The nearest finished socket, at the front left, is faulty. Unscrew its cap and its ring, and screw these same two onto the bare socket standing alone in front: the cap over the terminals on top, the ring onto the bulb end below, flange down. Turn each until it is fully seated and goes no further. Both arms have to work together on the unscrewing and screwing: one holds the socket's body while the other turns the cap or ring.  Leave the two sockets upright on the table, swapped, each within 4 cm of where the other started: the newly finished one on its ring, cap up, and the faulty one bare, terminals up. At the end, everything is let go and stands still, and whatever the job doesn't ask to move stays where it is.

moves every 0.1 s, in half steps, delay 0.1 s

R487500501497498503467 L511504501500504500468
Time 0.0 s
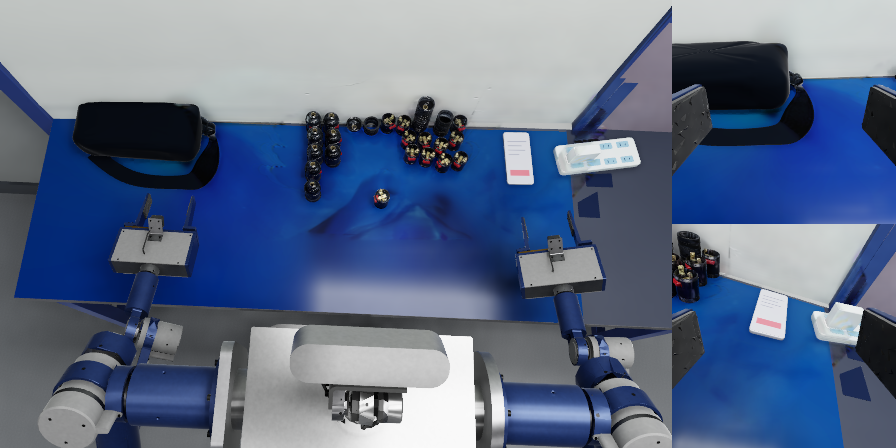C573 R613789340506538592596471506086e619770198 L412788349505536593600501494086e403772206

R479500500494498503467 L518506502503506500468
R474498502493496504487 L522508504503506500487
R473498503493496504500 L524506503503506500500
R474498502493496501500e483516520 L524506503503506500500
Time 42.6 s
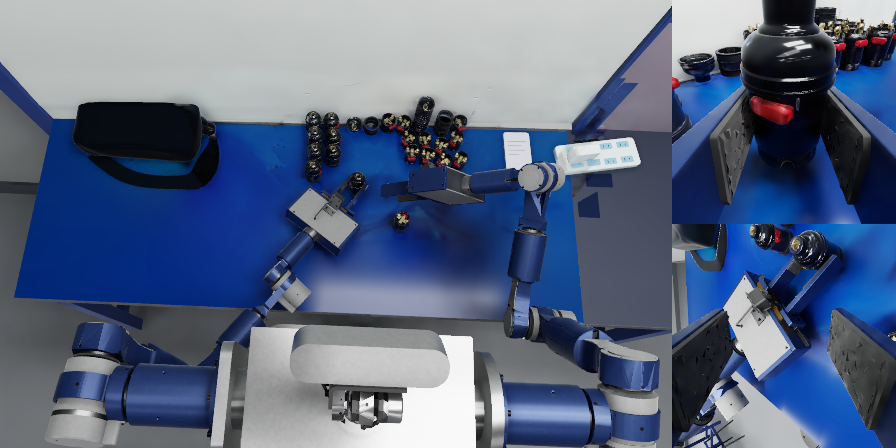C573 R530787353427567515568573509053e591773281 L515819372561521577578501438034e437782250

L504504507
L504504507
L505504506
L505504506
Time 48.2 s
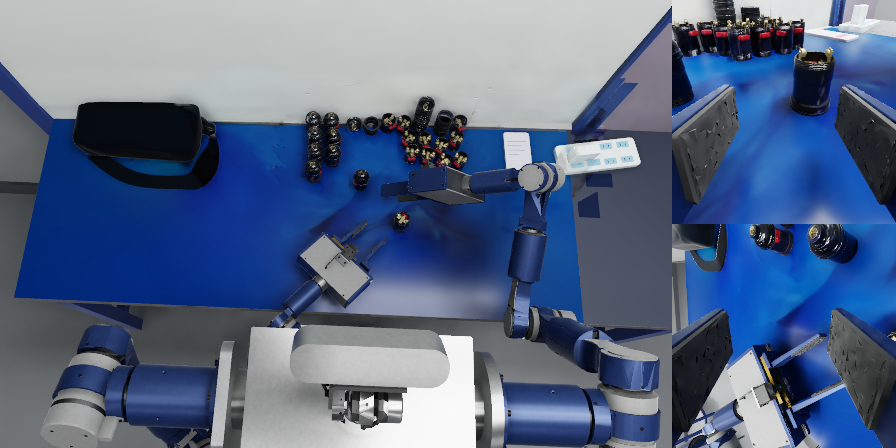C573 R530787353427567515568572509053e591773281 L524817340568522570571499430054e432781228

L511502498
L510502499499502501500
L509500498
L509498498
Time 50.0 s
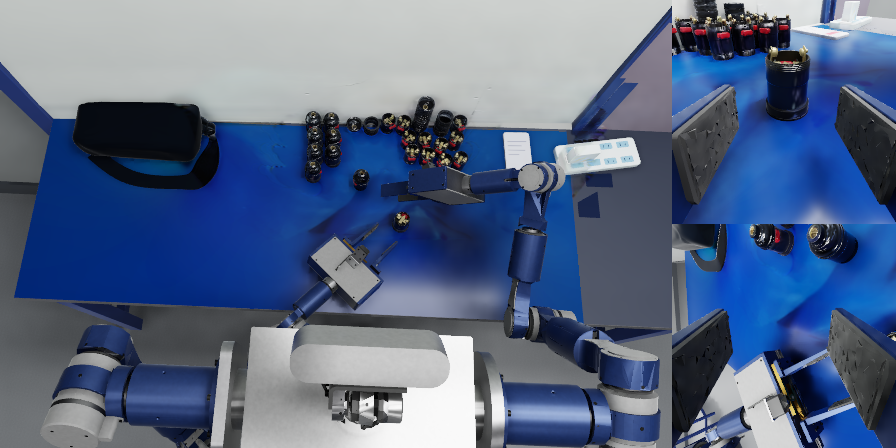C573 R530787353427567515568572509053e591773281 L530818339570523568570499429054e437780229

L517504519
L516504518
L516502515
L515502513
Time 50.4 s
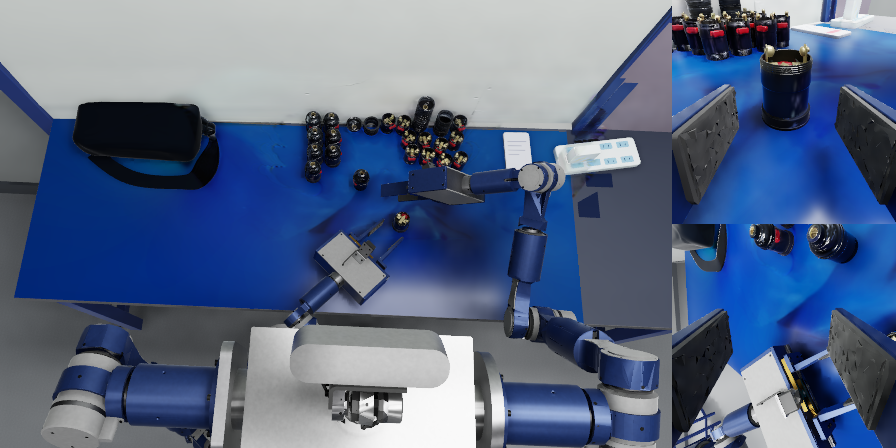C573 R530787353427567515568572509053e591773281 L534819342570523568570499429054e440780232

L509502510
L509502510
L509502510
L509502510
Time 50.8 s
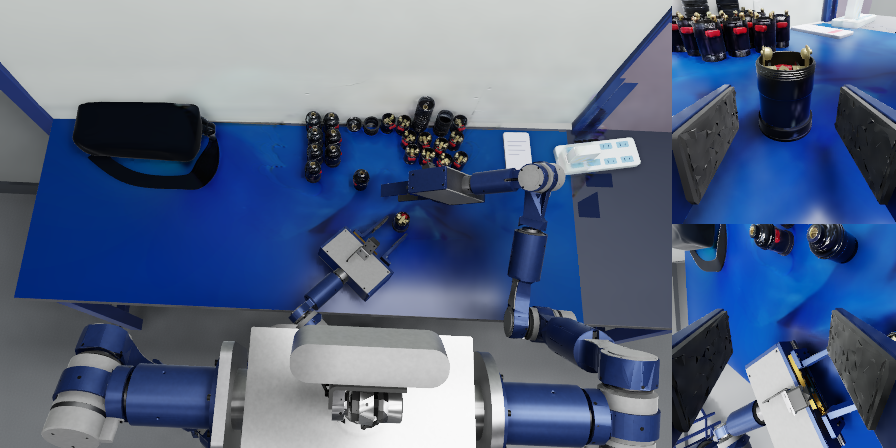C573 R530787353427567515568572509053e591773281 L536820344570523568570499429054e443779235

L508502509
L507502507
L507500507
L505500506
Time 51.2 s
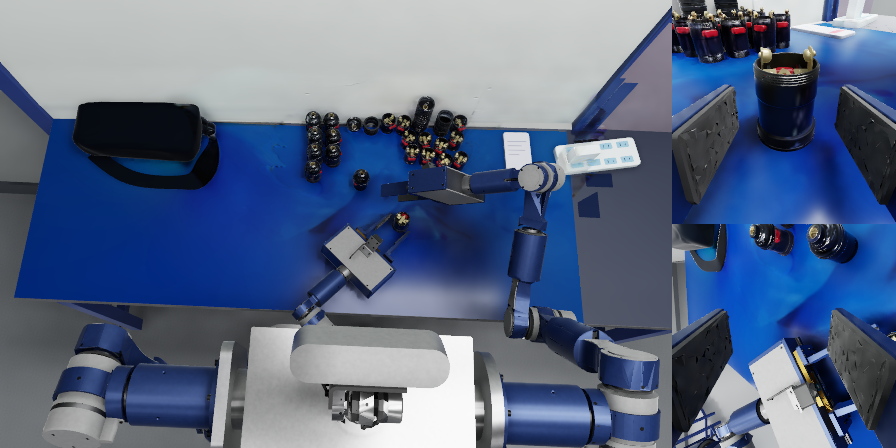C573 R530787353427567515568572509053e591773281 L538821346570523568570499429054e445779237

L505502506
L504502504
L505500506
L505502506
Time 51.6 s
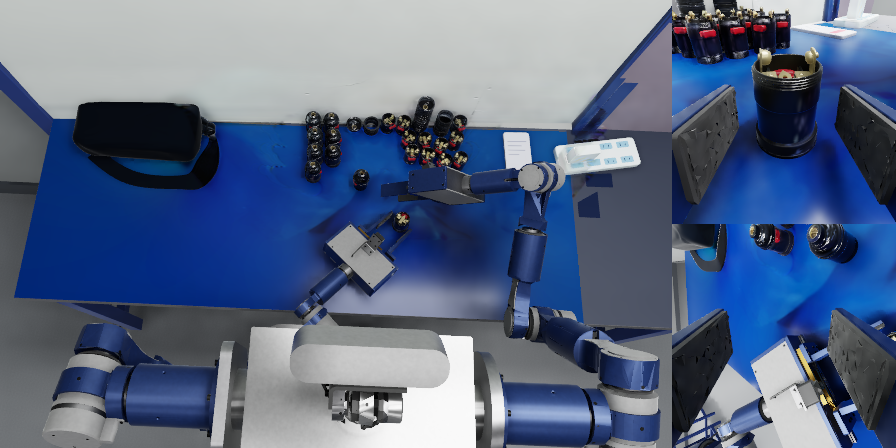C573 R530787353427567515568572509053e591773281 L539821347570523568570499429054e446779238

L505502506
L505500506
L507500505
L505502506
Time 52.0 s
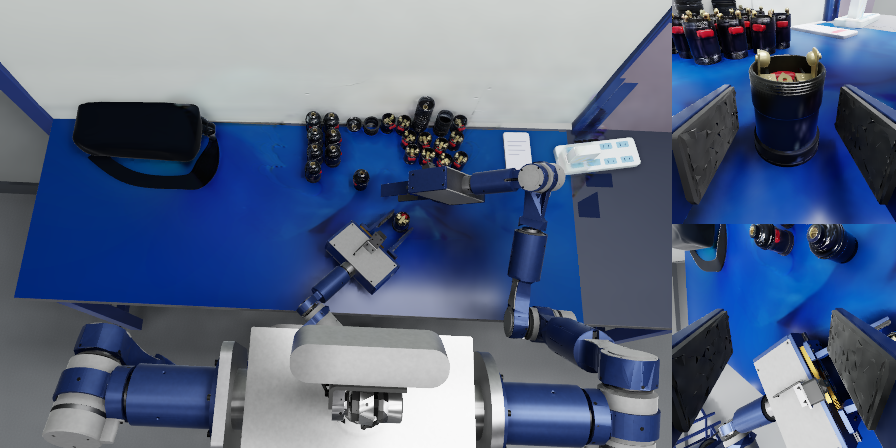C573 R530787353427567515568572509053e591773281 L540821348570523568570499429054e447778239

L507502507
L504500504
L501498501500500500460
L500500500500500500460
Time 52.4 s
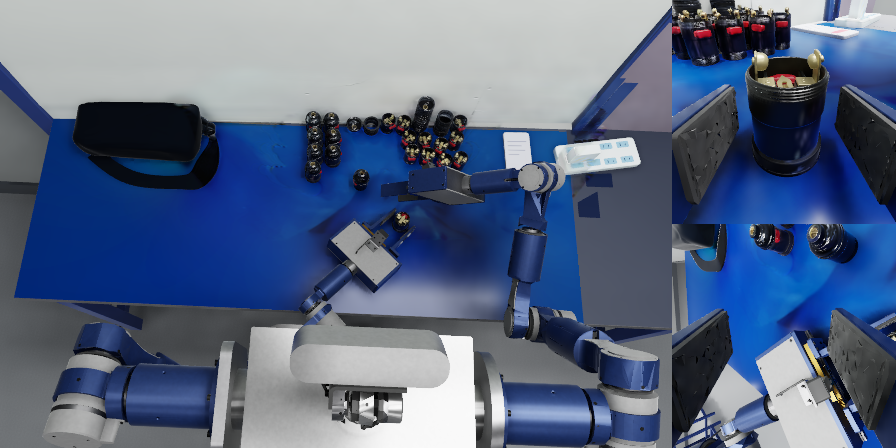C573 R530787353427567515568572509053e591773281 L541822349570523568570499429045e449778240

L500502500500500500466
L500500500500500500466
L500500500500500500466
hold
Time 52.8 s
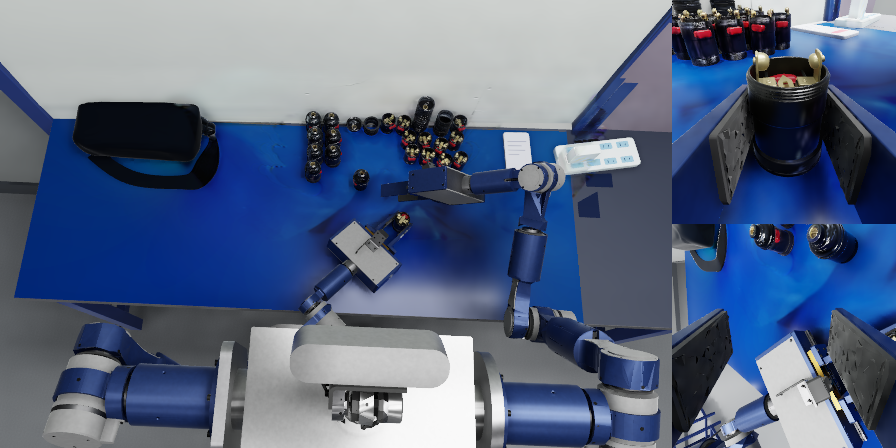C573 R530787353427567515568572509053e591773281 L541822349570523568570500429035e448778240

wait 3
L497488500499500499490
L494476500497500497490
L494472497497500497490
L494476497497498497490
L487480501489496488490
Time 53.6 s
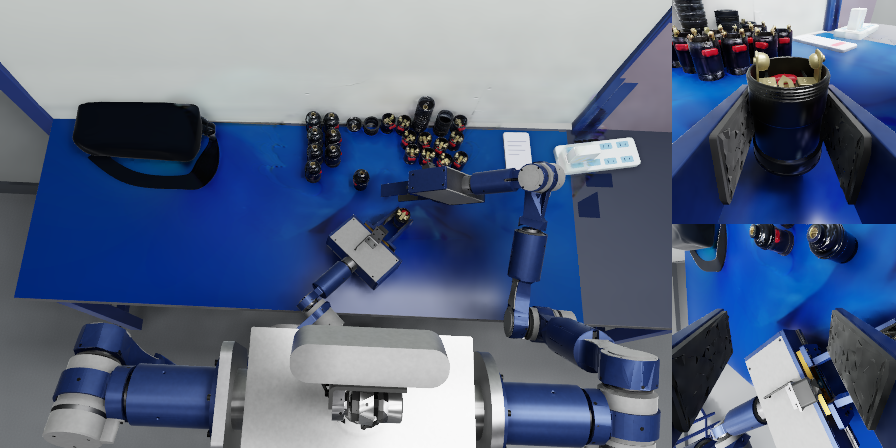C573 R530787353427567515568572509053e591773281 L541816349570522568570498429035e446779240

L480482505483494481490
L481488506485494484490
L481490506484494482490
L477490507480492478490
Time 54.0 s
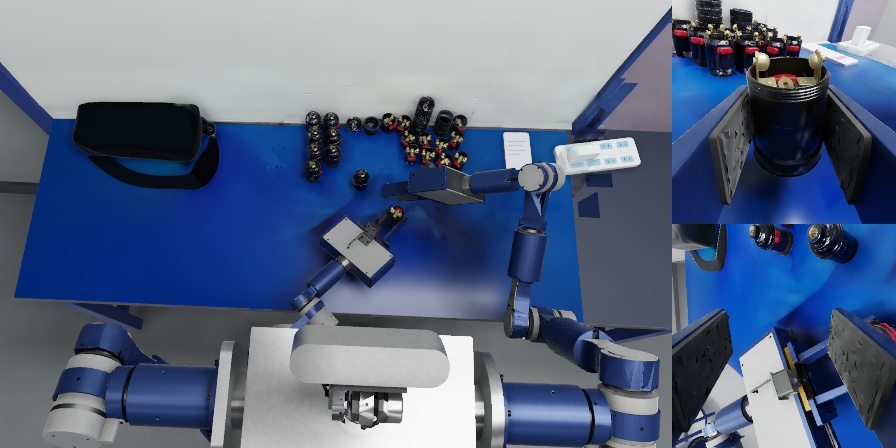C573 R530787353427567515568572509053e591773281 L537813350570521569572481433035e442780239

L483494505487494485490
L483494505487494485490
L477492507480492478490
L484494506485494484490
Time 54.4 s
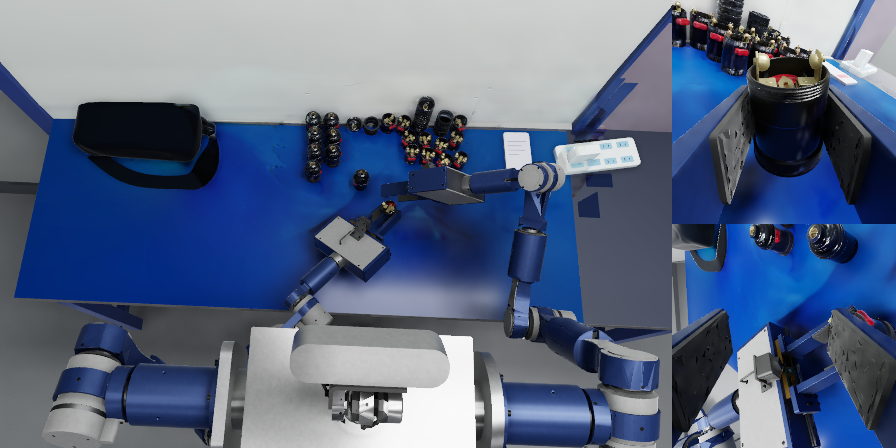C573 R530787353427567515568572509053e591773281 L533811352569520570571463440035e439781239

L486494505487494485490
L477492507481492479490
L483494505485494484490
L484494506485494484490
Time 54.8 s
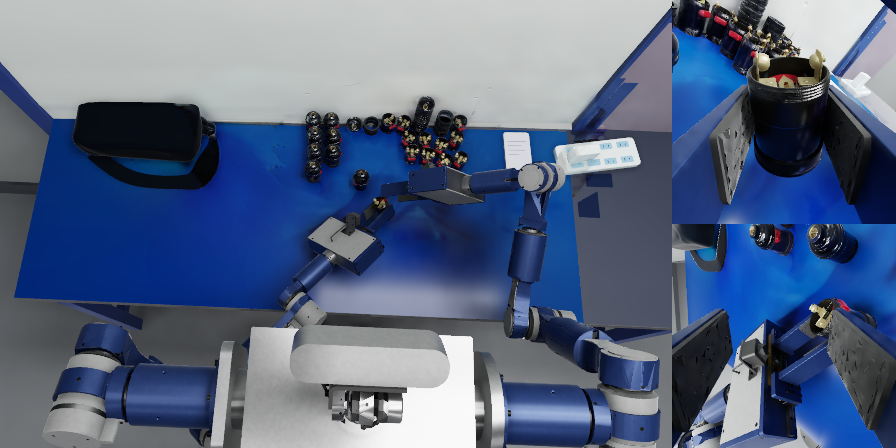C573 R530787353427567515568572509053e591773281 L529809353568519571568447449035e437782238

L478492509480492478490
L483494505487496485490
L483494505487496485490
L478492509481492479490
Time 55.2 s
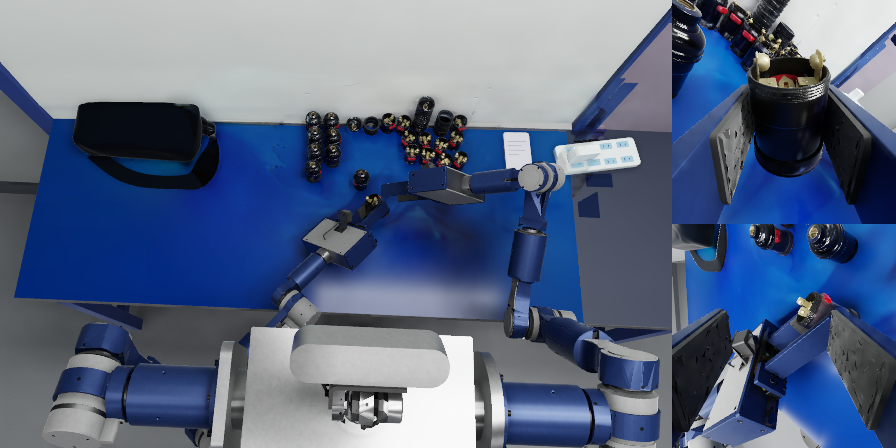C573 R530787353427567515568572509053e591773281 L525808354567520571563434459035e435783238

L484494506485494484490
L483494505485494484490
L477492507481492479490
L484494506487494485490
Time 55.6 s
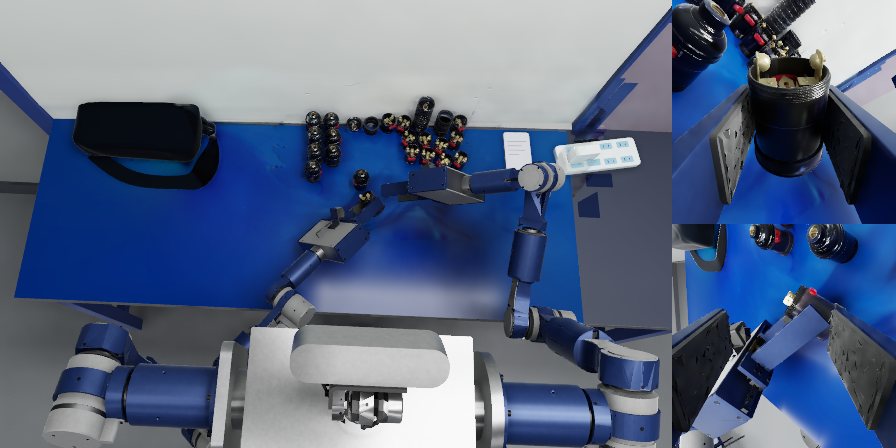C573 R530787353427567515568572509053e591773281 L522806356567519572554421471035e433783238

L484494506485494484490
L478492506481492479490
L483494505487494485490
R497502500 L486496505487496485490
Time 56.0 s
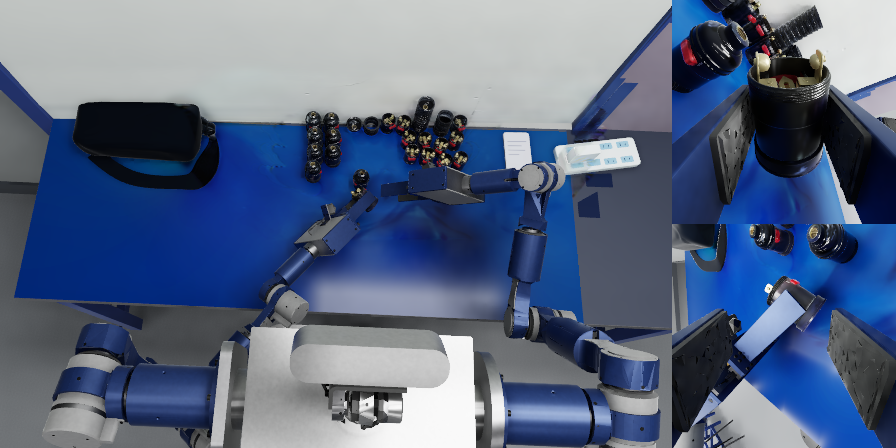C573 R530787353427567515568572509053e591773281 L518804357565518573544412483035e432783237

R496504501 L484494506485494484490
R496504501 L483494505485494487490
R496502501 L490496504491496490490
R494506503 L496500501476492473490
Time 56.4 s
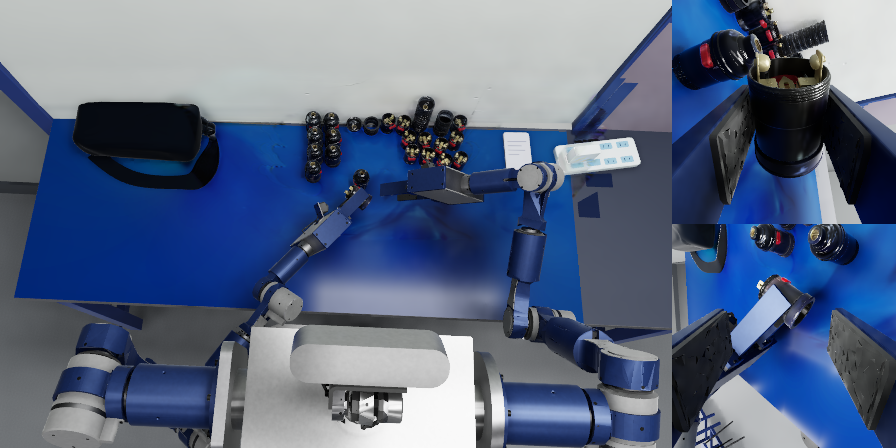C573 R529787353427567516568572509053e591773281 L514804358565520574536407493035e432783236

R493510504 L497502500461488457490
R491510502 L500498500465490459490
R493508501 L500500500469490463490
R494508503 L500500500468490464490
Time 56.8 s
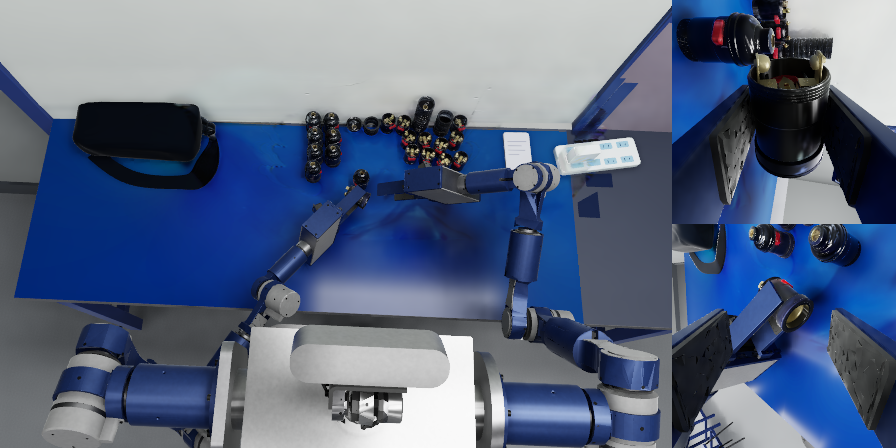C573 R528788354427567516568572509053e590773281 L514804358565519574509402518035e435782235

R494508503 L500500500469492466490
R494508503 L500500500476492470490
R494506503 L500500500477492472490
R496506501 L500500500475492472490
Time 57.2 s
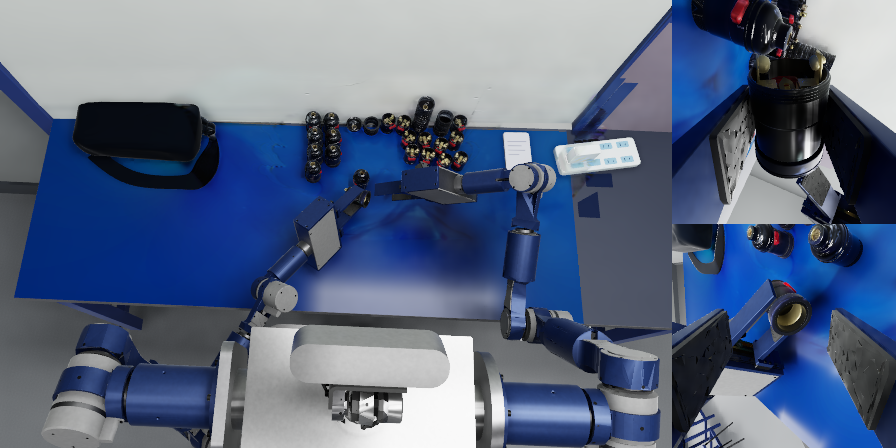C573 R526790354427567516568572509053e590773281 L514804358565519574485409538035e438781234

R496506501 L500500500475492472490
R494506503 L500500500473492470490
R496506501 L500500500479494476490
R496506501 L503496500488496484490
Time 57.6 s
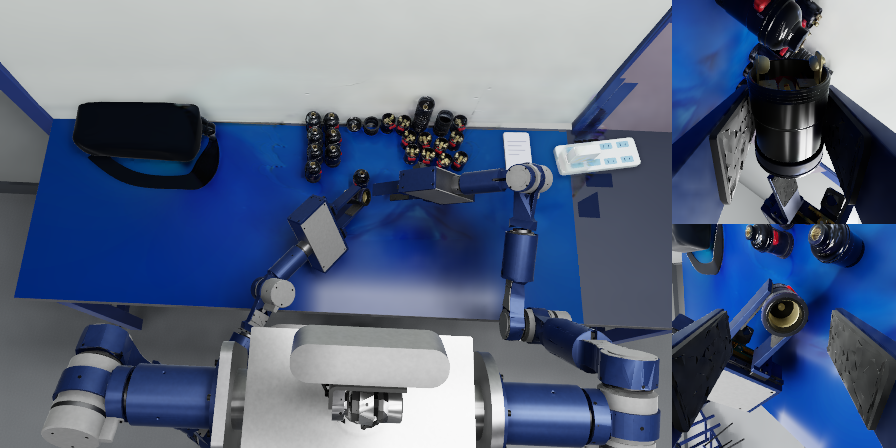C573 R525791355427567516568573509053e589774281 L514804358564520574464422552035e442779232

R494506503 L504496499491496487490
R494506503 L504496499488496487490
R496506501 L504496499488498487490
R496504501 L504496499491498490490
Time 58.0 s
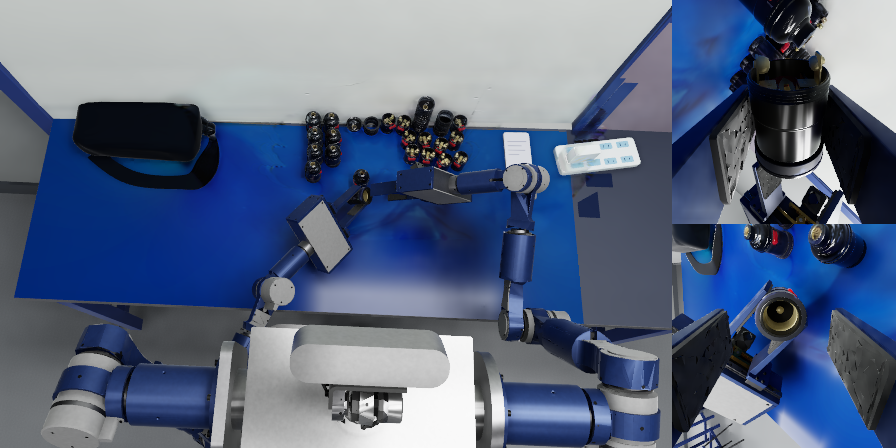C573 R524792355427567516568573509053e589774280 L515803358565520574455431557035e445778232

hold
hold
hold
hold
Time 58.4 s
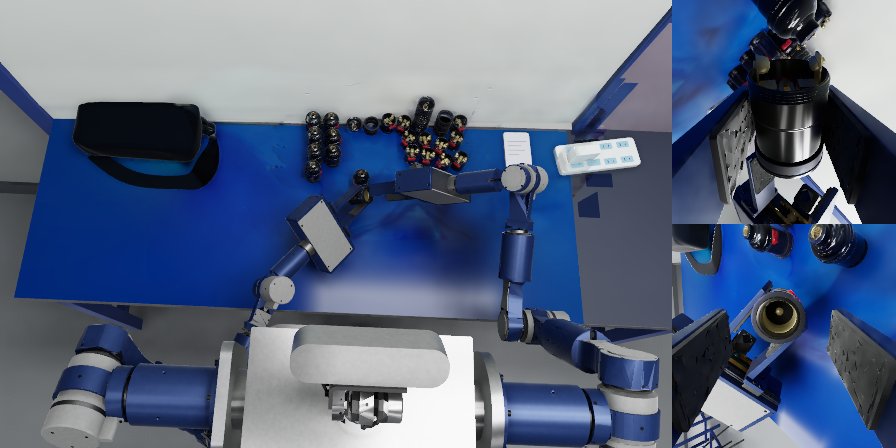C573 R524793355427567516568573508053e588774280 L515803358565520574452435559035e447777232

R490508501
R482516500499498501500
R479516500
R484510501
R487510501499498499500
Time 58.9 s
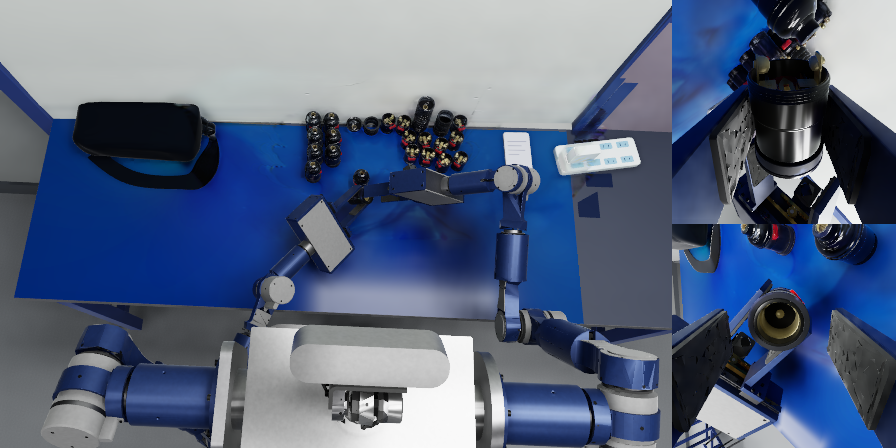C573 R521795356427566515568573509053e587773280 L515803358565520574452435559035e447777232

R487512501
R490510501
R489508502
R489508502
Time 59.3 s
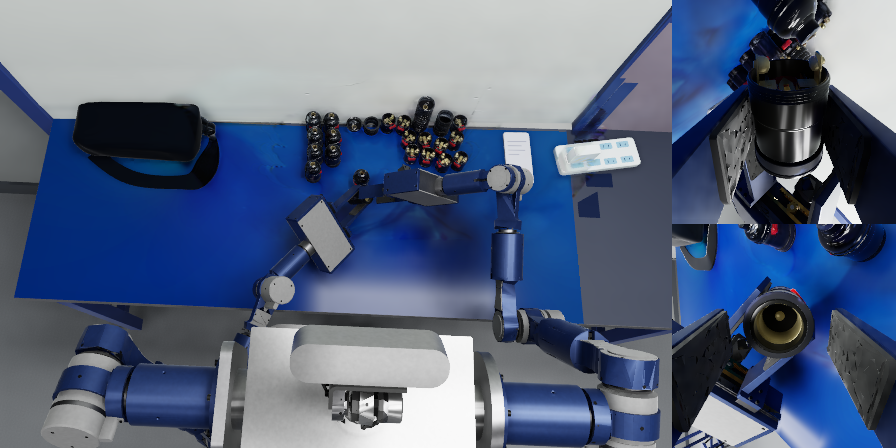C573 R518798355427567514568573509053e586773280 L515803358565520574452435559035e447777232

R493508501
R497504500500500500460
R500500500500500500460
R499500501500500500461
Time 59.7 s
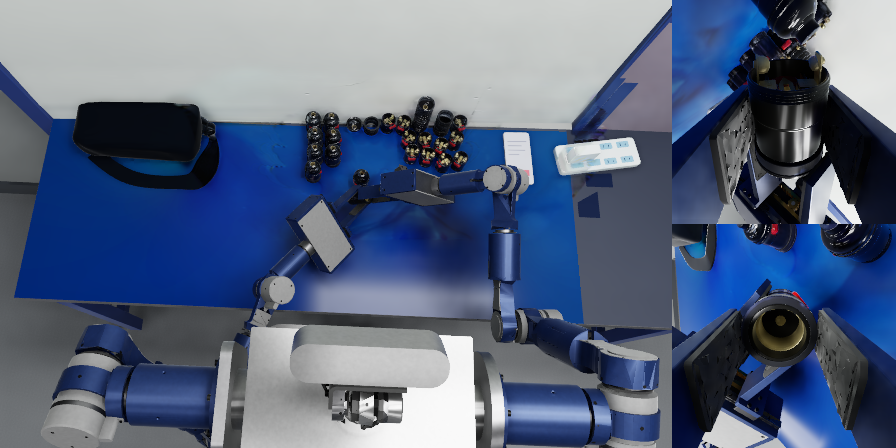C573 R517799356427567514568573509039e585773280 L515803358565520574452435559035e447777232

R500500500500500500461
R500500500500500500461
R500500500534468493490
R500500500569436486490
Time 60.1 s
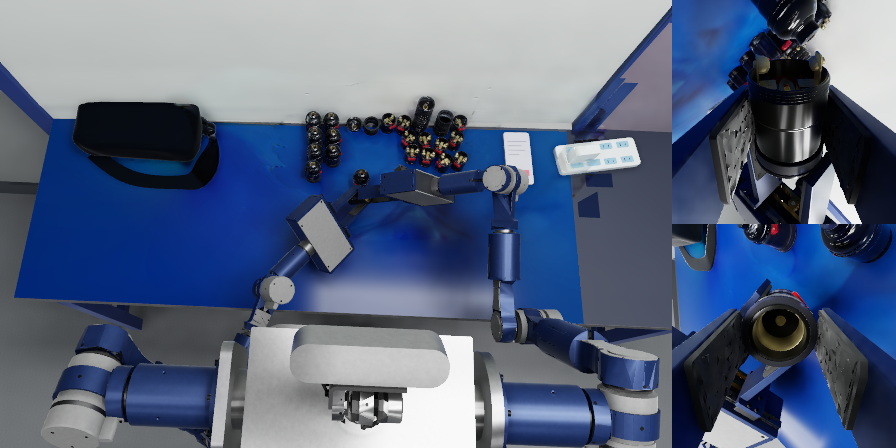C573 R517799356427567514568571516039e586773280 L515803358564520574452435559035e447777232

R501500499579428486490
R501500499579428486490
R501500499579428486490
R503498500577428484490
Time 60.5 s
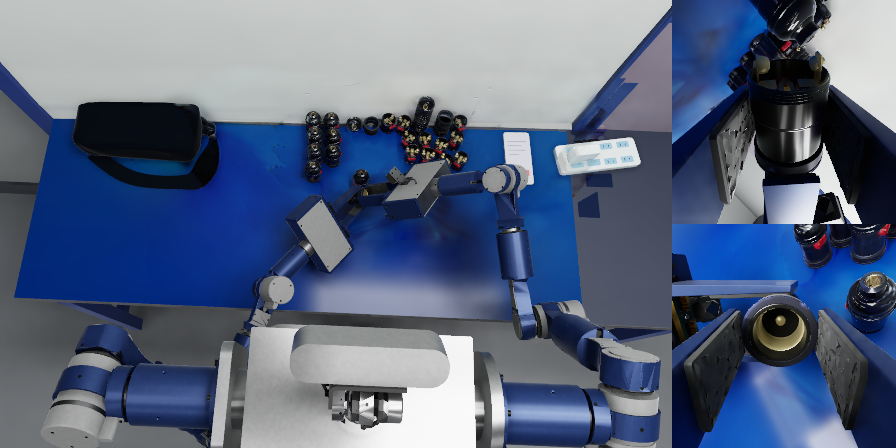C573 R517799356427567514547534581039e596773282 L515803358565520574453435559035e447777231

R503498500577428484490
R503498500579428486490
R501500499579428486490
R501500499577428484490
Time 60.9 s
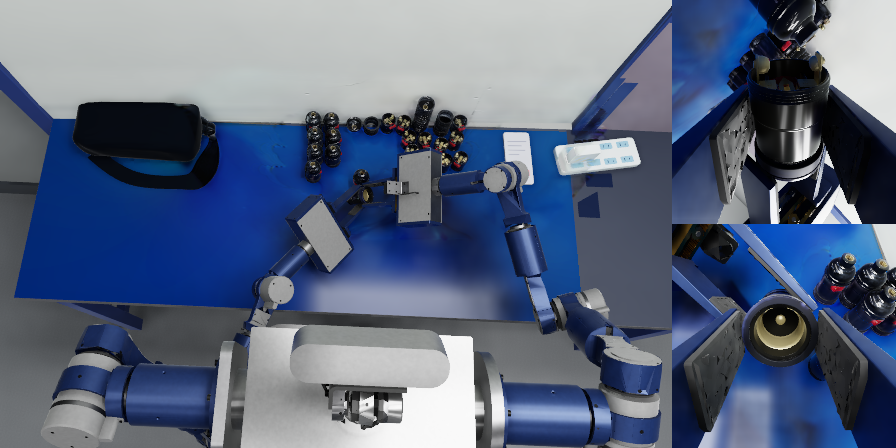C573 R517798356427567514496474597039e605770285 L515803358565520574453435559035e447777231

R503500500577428484490
R503500500579428486490
R507494499543460491490
R511490498509492498490
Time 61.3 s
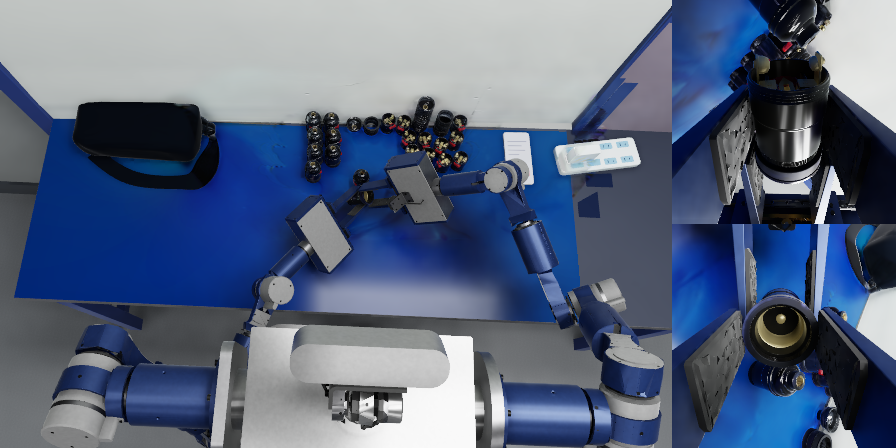C573 R518798356427567514450434556039e612767287 L515803358565520574453435559035e447777231

R516486497
R520482495
R517486498
R507494499
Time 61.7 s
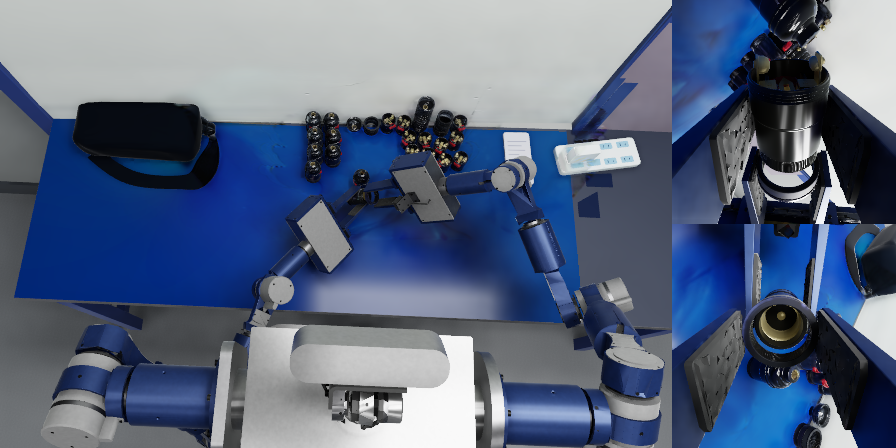C573 R520795354427567514449433553039e615766288 L515803358565520574453435559035e447777231

hold
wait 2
R509492498 L499502501507502507490
R517482495 L494504503512504513490
R521480497 L493506501513504515490
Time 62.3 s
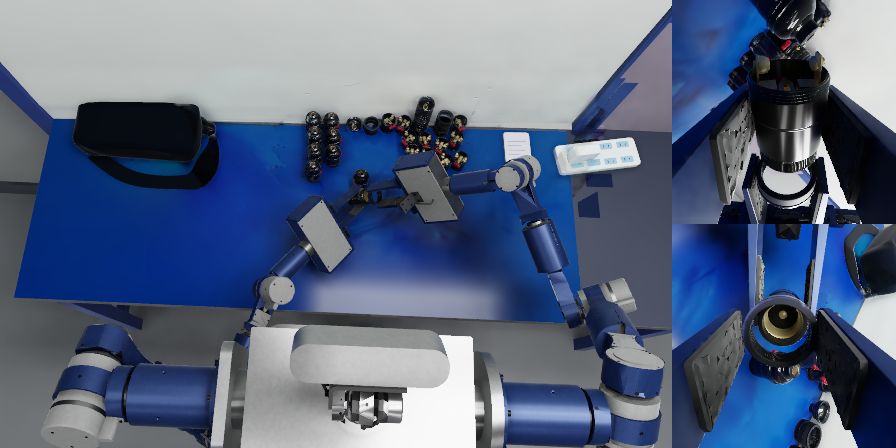C573 R522794354427567514449433554039e616766288 L515803358565520574454433558035e446777232

R519482497 L493506501512504513490
R517482495 L496504501523506525490
R520480495 L499500501532510538490
R520480495 L500500500536510543490
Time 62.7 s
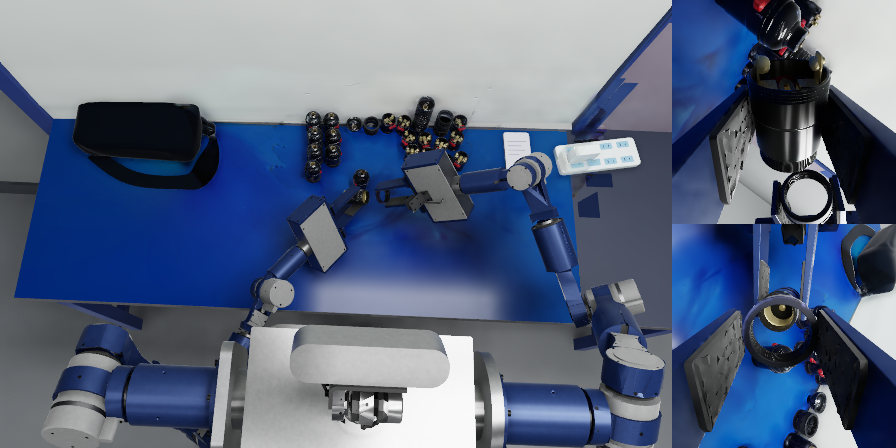C573 R526790353427567514449433554039e619765288 L514804358565520574469418549035e441780233

R519480497 L500500500536510540490
R511490498 L500500500548516556490
R503498500 L500500500566520576490
L500500500571522581490
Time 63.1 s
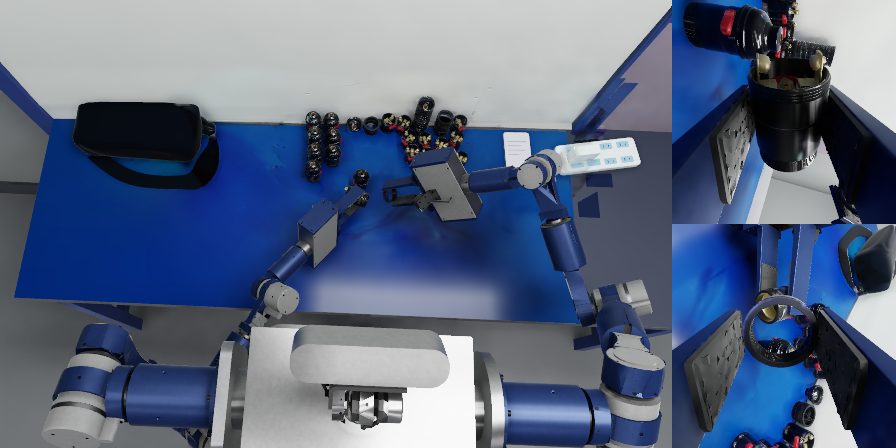C573 R529787352427567514449433553039e622764288 L514804358564520574509402518035e435782235

L500500500571522581490
L499500501570522580490
L499500501570522580490
L508506500549514558490
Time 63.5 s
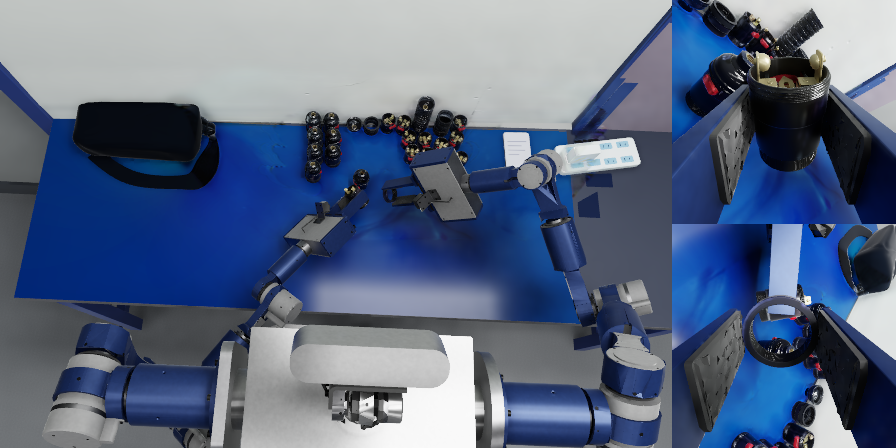C573 R529787353427567514449433553039e622764288 L514804358565520574562430465035e429784238

L518514500530508533490
L514510501513504515490
L514510501512504516490
L520514501517506522490
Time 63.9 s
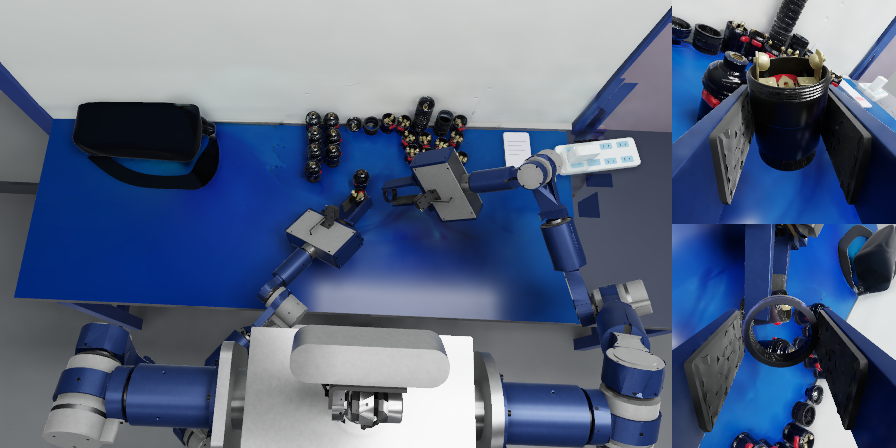C573 R529787353427567514449433553039e622764288 L517807358565521573573456448035e429784239

L514510501512504516490
L513510502512504516490
L518514502517506522490
L514510501513504515490
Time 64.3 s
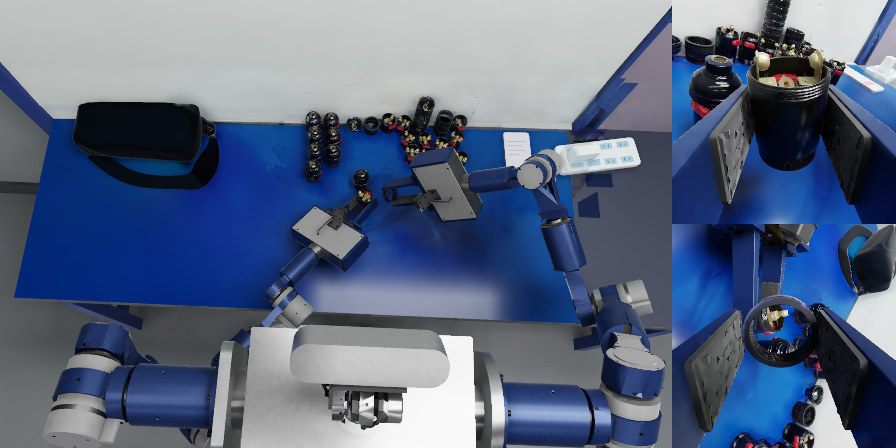C573 R529787353427567514449433553039e622764288 L520810358564522573576473441035e433783240

L514510504512502513490
L518516502513504518490
L518516502513504518490
L514516506508502512490
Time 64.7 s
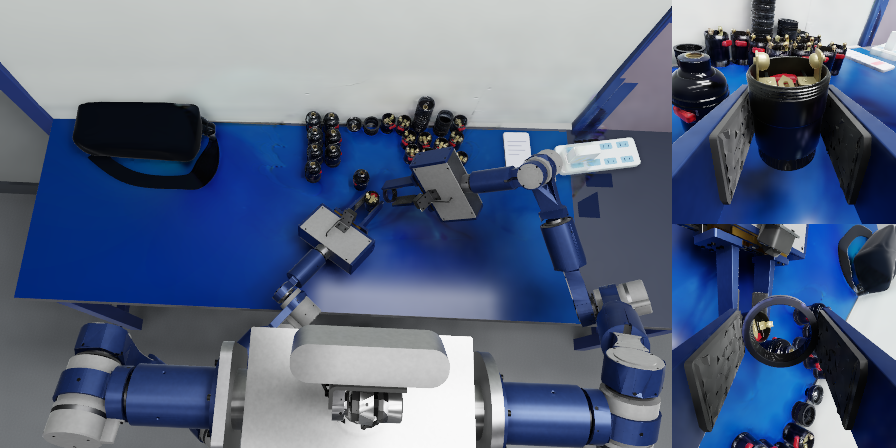C573 R529787353427567514449433553039e622764288 L523813358564523574577488437035e437782240

L512514508505502506490
L511512509505502506490
L510512508504502504490
L510510508504502504490
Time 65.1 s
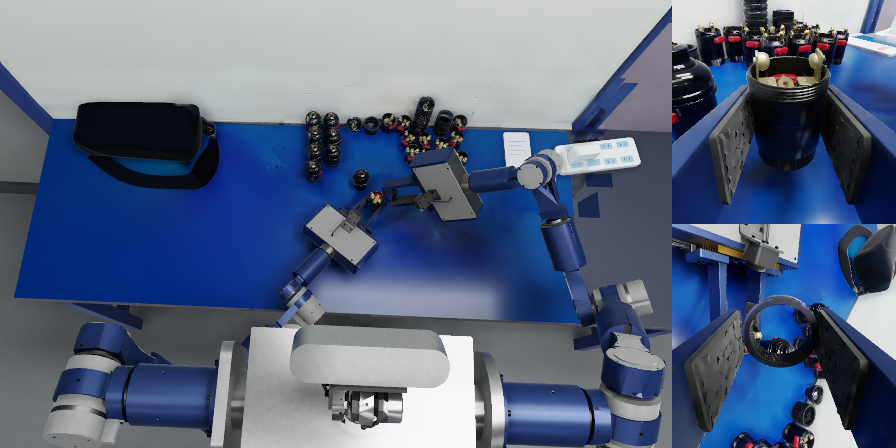C573 R529787353427567514449433553039e622764288 L526816360563523574576495436035e441781242

L508510506
L507508505503500503490
L505508506
L507506507
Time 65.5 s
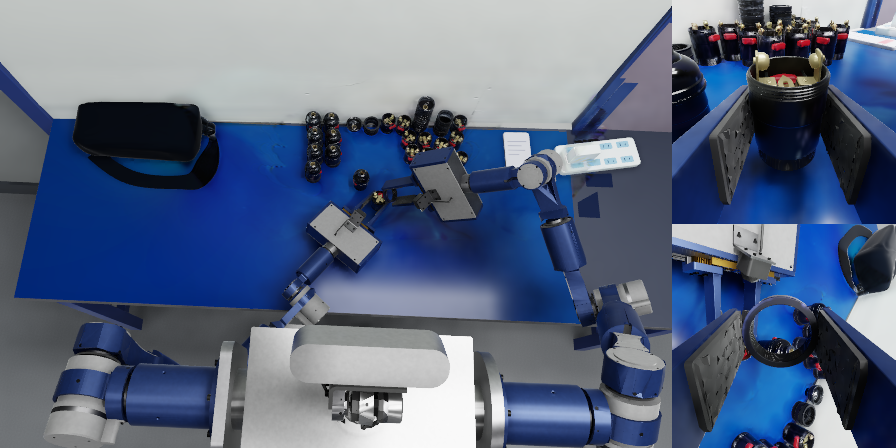C573 R529787353427567514449433553039e622764288 L527818361563523574576499435035e443780243

L505504506
L504504507
L504504507
L505504506
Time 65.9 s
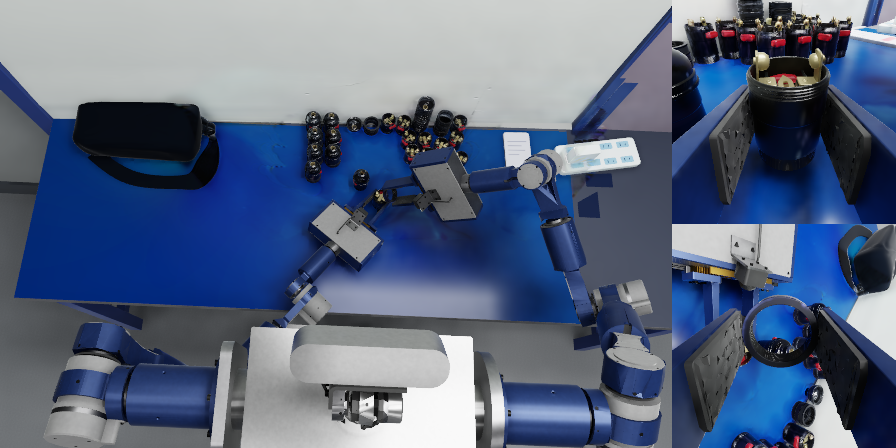C573 R529787353427567514449433553039e622764288 L528819362563523574576499435035e445780245

L504504504
L504504504
L504504504
L504504504
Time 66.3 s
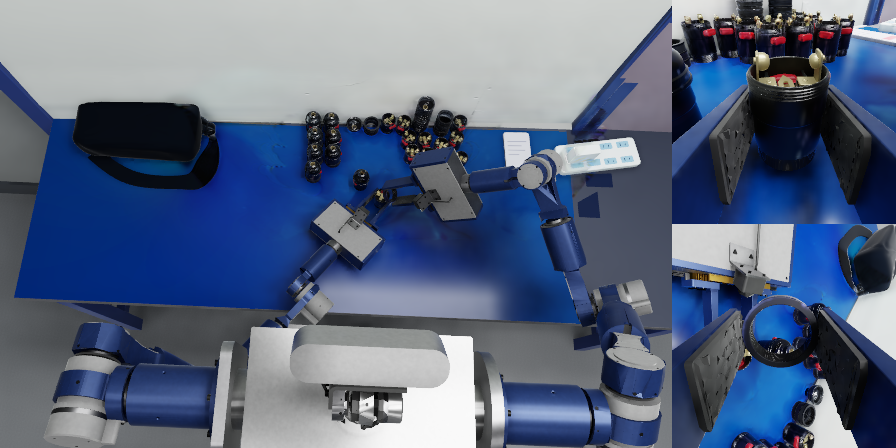C573 R529787353427567514449433553039e622764288 L529820363563523574576499435035e446779246

L501504504
L500506503
L500508500
L500504500
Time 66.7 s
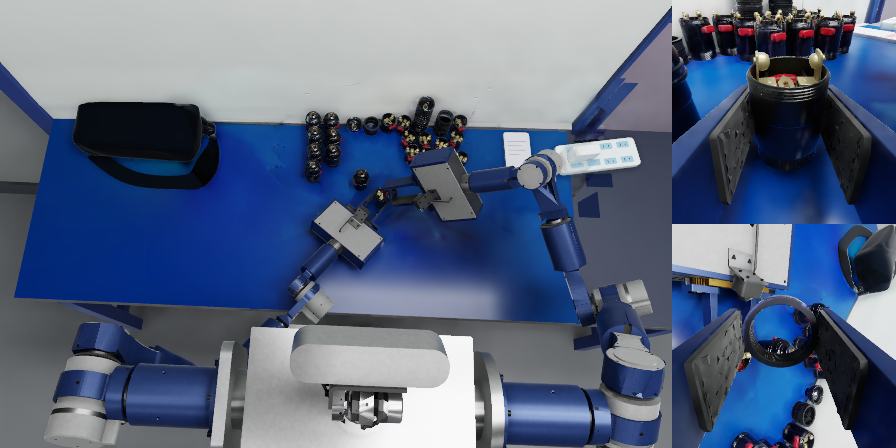C573 R529787353427567514449433553039e622764288 L530821364563523574576499435035e447779247

hold
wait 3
L500500500500500500520
L500502500500500500520
L500500500500500500514
